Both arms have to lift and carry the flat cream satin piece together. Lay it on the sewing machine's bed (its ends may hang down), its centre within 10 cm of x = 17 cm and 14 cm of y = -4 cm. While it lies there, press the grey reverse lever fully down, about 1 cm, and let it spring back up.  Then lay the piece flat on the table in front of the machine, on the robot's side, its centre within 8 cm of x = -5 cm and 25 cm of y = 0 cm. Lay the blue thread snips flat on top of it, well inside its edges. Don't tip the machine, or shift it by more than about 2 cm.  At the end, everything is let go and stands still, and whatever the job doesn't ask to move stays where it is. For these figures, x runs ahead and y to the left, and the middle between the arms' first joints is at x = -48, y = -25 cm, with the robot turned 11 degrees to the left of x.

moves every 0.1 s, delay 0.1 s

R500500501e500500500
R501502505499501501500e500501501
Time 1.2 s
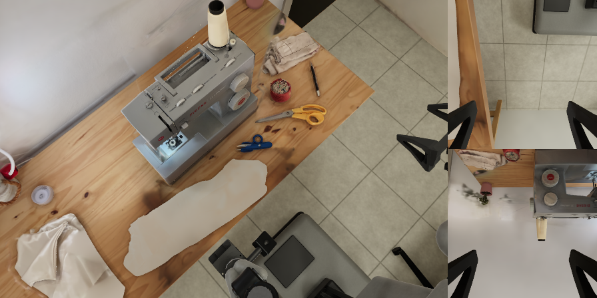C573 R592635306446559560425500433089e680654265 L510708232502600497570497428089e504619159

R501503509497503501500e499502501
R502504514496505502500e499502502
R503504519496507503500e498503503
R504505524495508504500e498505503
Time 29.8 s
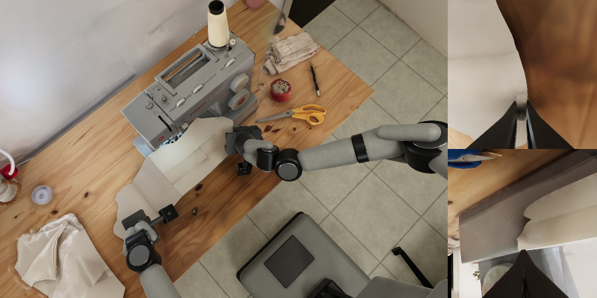C573 R508715332474570567403484479000e601639295 L441737257488599507553512416009e501647193

R496474500498503483500 L489464493492500511492
R496475499498503483500 L491462492491499512492
R496476499497502484500 L492456493490500514492
R496477496497502484500 L492452493489500515492
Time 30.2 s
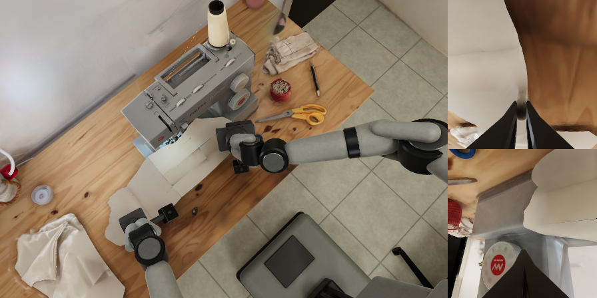C573 R508707332496576565402508484000e593632293 L439726254474596495551509414009e500640190

R499480495498501487500 L496449495489500515492
R500482492500501491500 L500448496489501515492
R505485491501501495500 L505450497489501515492
R508487490502502497500 L508451497490501515492
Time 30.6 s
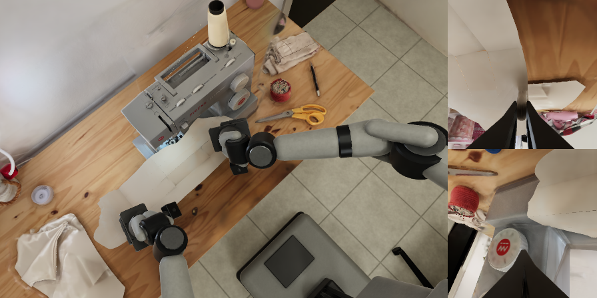C573 R508700329510577563404524485000e588627290 L440709253456587480548504412009e500630188

R515490485502502498500 L512462492493501511492
R522493482502503499500e512482503 L514472486496502508492
R529495478502504499500e515478503 L514484477497502504492
R530493477502505500500 L515491473499502502492
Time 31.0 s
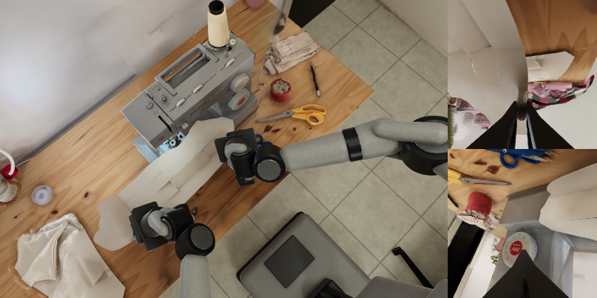C573 R516699319514576564405528488000e592623291 L448698250443579475543502410009e501621184

R530497476501505501500 L514496472
R531502476501504500500 L515500473500501501492e505484481
R529515479500504500500e504489498 L513511478501503501492e504491486
R525523481500504500500e497493495 L512518481
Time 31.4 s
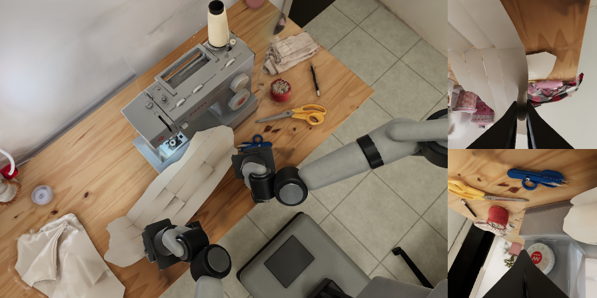C573 R527701308517576562404528493000e597619292 L455700240442578477540502408009e502618177

R516530488499502503500 L506530484503501497492
R509536489497501506500 L505542485504501493492
R508543493496501507500 L502548486505500489492
R511548497495501506500e503525503 L496546488506499489492
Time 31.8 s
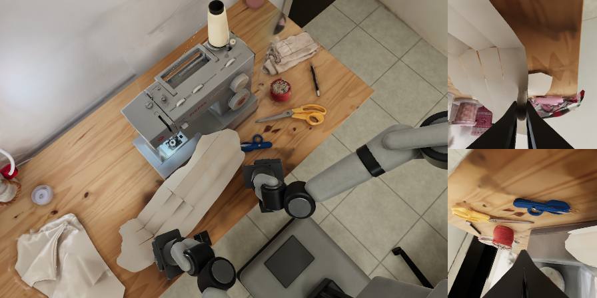C573 R531712305514578560403522494000e597622292 L457712237446583482537505407009e502621174

R508540501495501508500e507522504 L493540489508499488492
R507532503495501509500 L495536489508499486492
R507526502494501510500 L495528489509498485492
R506521504494502510500 L493522490509498485492
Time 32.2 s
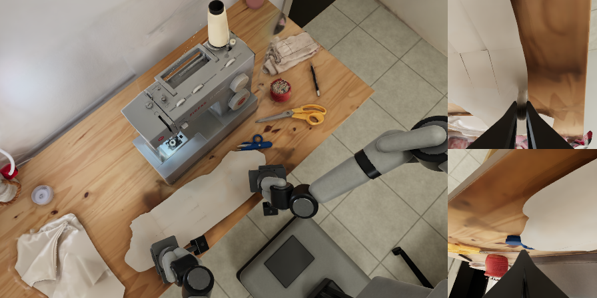C573 R534728304505584554401511492000e600630294 L456727236463593493538509408009e501628172

R504517505494502510500 L493519491509499485492
R503516504494501510500 L494519491509499485492
R505515503494501509500 L496518492508499486492
R505514502494501508500 L497516493508499488492
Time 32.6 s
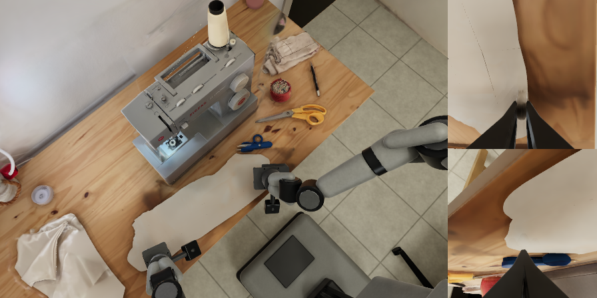C573 R535734305493588547400496493000e606635296 L455735234484598506541512410009e500632169

R504510502496501506500 L498511496506499492492
R503507502497501504500 L499507497504499494492
R502503501 L500502500502499497492
R502500502
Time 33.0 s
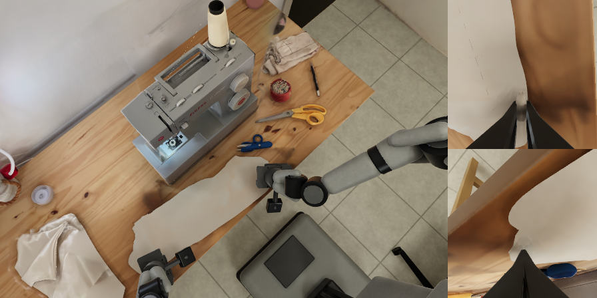C573 R535738305487590542401489494000e609638297 L454739232494599512543514411009e500636169

R502499502
R501500502
R501500502
R501500502
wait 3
R501500500500500499532 L499500500500500500524
R501500500500500499532 L499500500500500500524
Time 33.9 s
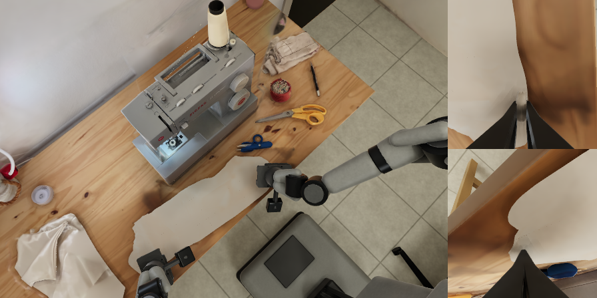C573 R535738305486590542401488494006e610638297 L454739233495599513544514411012e500636169

R501500500500500500525 L499500500500500500520
R500500500500500500506
hold
hold
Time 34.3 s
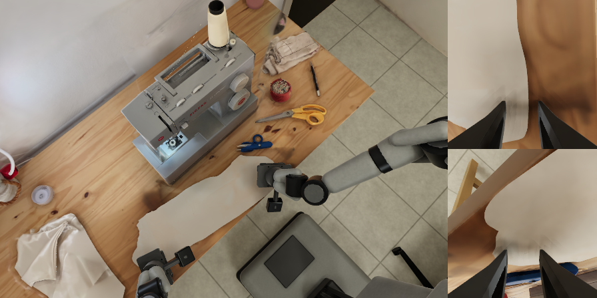C573 R536738305487590542401488494031e610638297 L454739233495599513544514411032e500636169

hold
R499494499 L500495499
R500489499 L501490500
R500479501 L501479501
R499471504500502501500 L500470499
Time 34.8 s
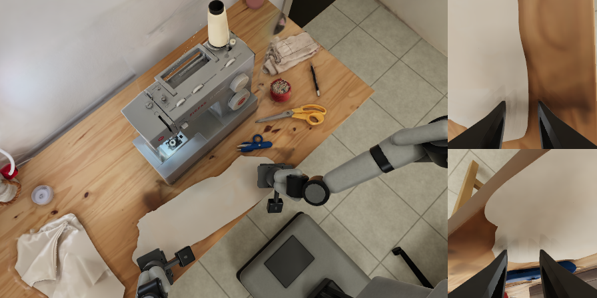C573 R536736305487590541401488494031e611637297 L454738233495599514544514411032e500635168

R500474508498509502500 L498469497
R499480511497516503500 L499474495
R500489514494524503500 L503483492
R501496513492527504500 L505488492
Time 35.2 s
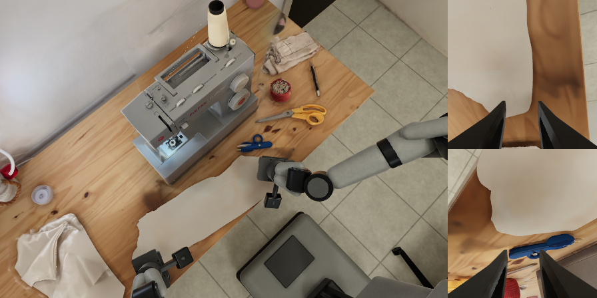C573 R536727308491592539402486510031e613633298 L454727233495599514544515411032e501628165

R502502513491529504506 L505489492
R505505513491529503506 L505489492
R503503513491529504506 L504488492
R500502510491529504500e499522499 L504488491
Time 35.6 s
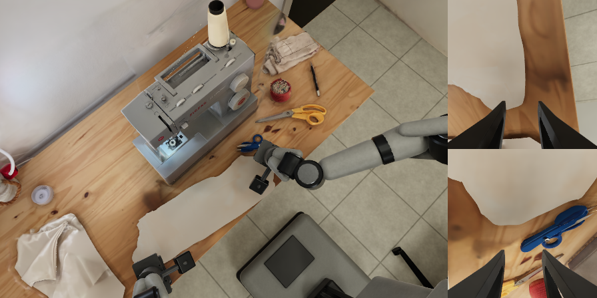C573 R536726314499595530415483550036e613638298 L456724230495599514544515411032e502624162

R500502510490529504500e498523498 L505488492
R501504510490529504500 L504488492
R502504510490529504500 L504488492
R500503510491529504500 L505489492
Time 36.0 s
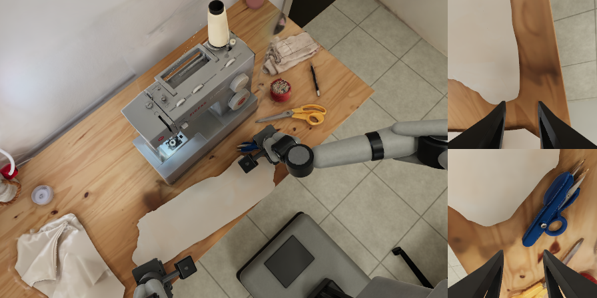C573 R536726320502599517444487582038e612646298 L457719227495599514544515411032e503620159

R499503509491527504506 L505489492
R499503507491526504506 L505490493
R499503504493519503500 L503491494
R499502502495513502500 L504494496
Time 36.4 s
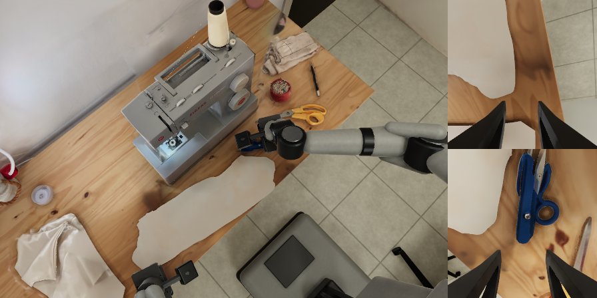C573 R537726325500600504479496598043e609651297 L458716225494599514544515411032e505617157

R498502499498506501500 L504497497
L503499498
L502499498
L502499499
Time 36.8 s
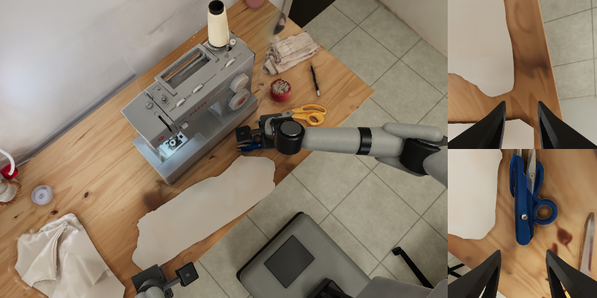C573 R536726325499600501486499599043e608653296 L458715225494599514544515411032e505616156

L502499499
L502499499
hold
hold
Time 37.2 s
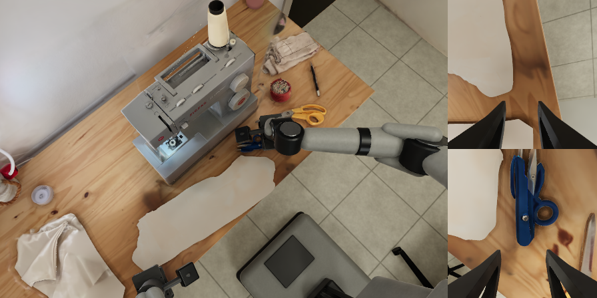C573 R536726325499600501487499599043e608653296 L459715224495599514544515411032e505616156

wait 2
R500504501500499500500
R500508502
R501515502500497500500
R500520501500495500500
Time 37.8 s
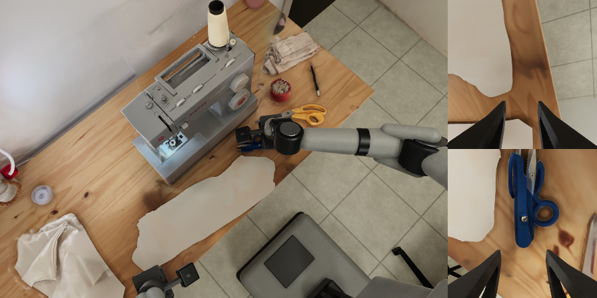C573 R537729325500600501486499599043e608654296 L459715224495599513544514411032e505616156

R500520500500496500500
R500517500
R498512500
R497511500
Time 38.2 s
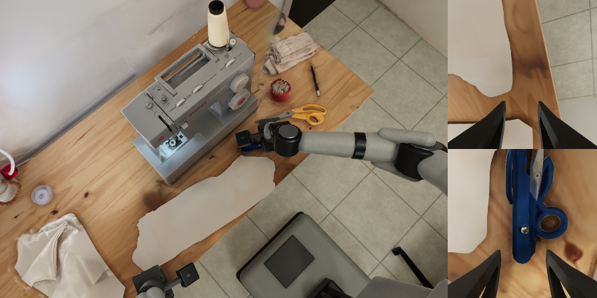C573 R537736325500600501483499599043e607657294 L459715224495599513544514411032e505616156

R498508500
R498506500
R498502501500499501460
R498500500500499501460
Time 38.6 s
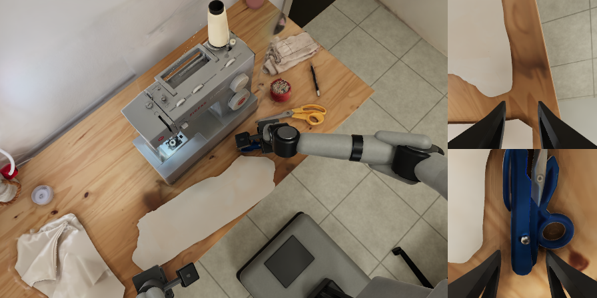C573 R537739325500600501483499599037e606659293 L459715224495599513544514411032e505616156

R499499500500499500470
R500500501500499500478
R499499500500499500478
R499499500500499500478
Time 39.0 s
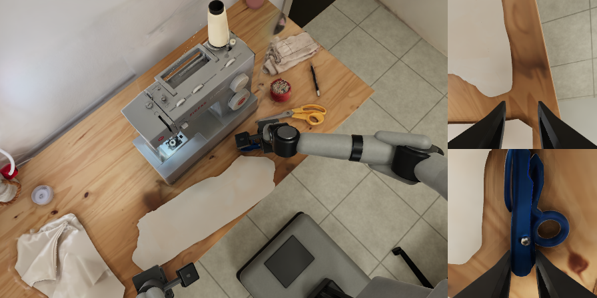C573 R537739325499600501483499599023e606659293 L459715224495599513544514411032e505616156

hold
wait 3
R500495500
R500491500
R498483497500499500490
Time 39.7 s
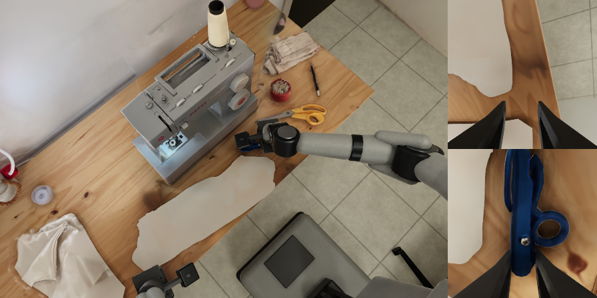C573 R537738325499600501482499598023e606658293 L459715224495599513544514411032e505616156

R496476494
R486476482500496500490
R478479473500493500490
R470488459500491501490
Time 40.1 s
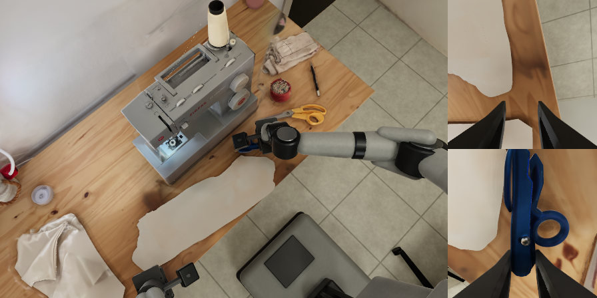C573 R534731322500600501478499598023e605655294 L459715224495599513544514411032e505616156

R463493452500490501490
R461497449500489501490
R460498450500489501490
R463499453500489500490
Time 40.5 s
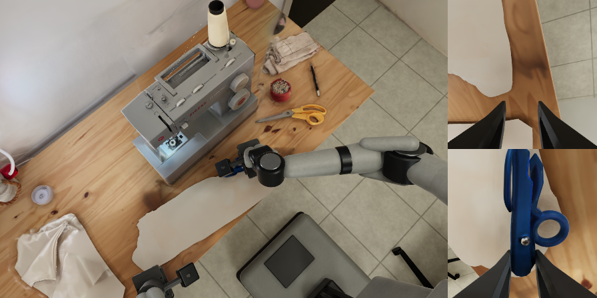C573 R520729303499600500464499593023e596654290 L459715224495599513544514411032e505616156

R464501453500489500490
R468506458500491501490
R471511463499492501490
R481518473499494500490
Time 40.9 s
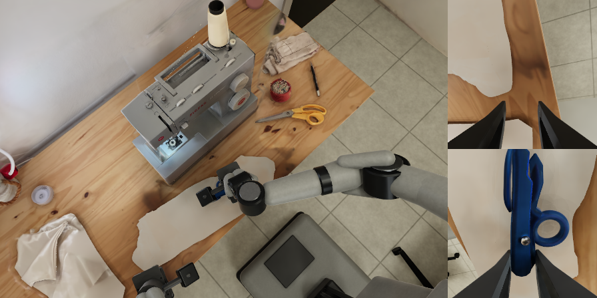C573 R507730287499600501452499588023e585655283 L459715224495599513544514411032e505616156

R489521480500496500490
R494516489
R498512493
R498507497
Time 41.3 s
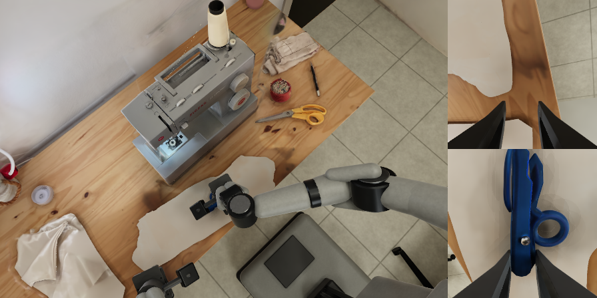C573 R503736281499600501448499586023e580657277 L459715224495599513544514411032e505616156

R499506498
R499503498
R499501498
R499501498
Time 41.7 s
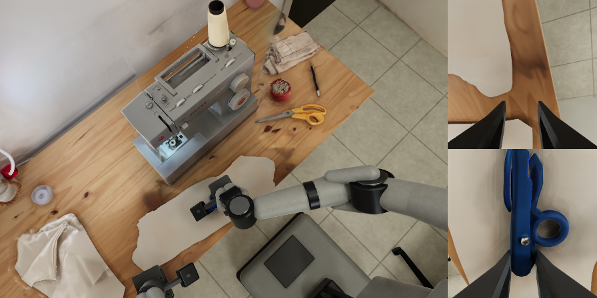C573 R503738281499600501448499585023e580658276 L459715224495599513544514411032e505616156

R499501498
hold
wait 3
R500500500499500500518
R500500500499500500518
